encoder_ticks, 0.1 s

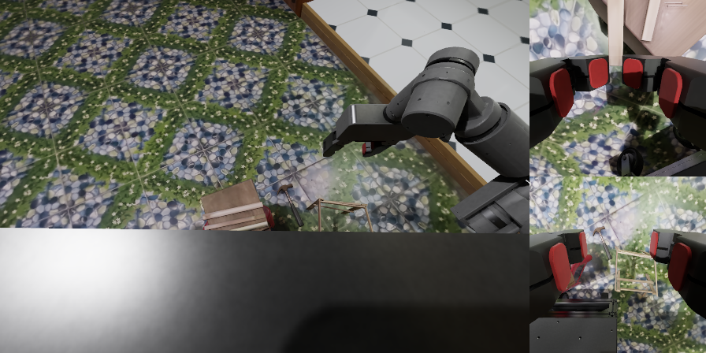R joints 146 -82 32 96 40 -109 -116, 561 -263 302, 28 0 -96, 0 -100 0, 106. L joints -53 -95 65 -92 -11 54 -23, 108 595 -81, 4 5 -100, 76 -65 0, 3. Torso joints 439. Base. Camera 137 -2 988, 43 0 -90, 1 -100 1
3710,1118,2414,3142,2497,810,723,106,1443,962,2788,998,1927,2663,1787,3,439,0,0,2048

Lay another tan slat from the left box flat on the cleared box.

3710,1118,2414,3142,2497,810,723,106,1447,960,2787,984,1927,2671,1786,0,439,0,0,2048
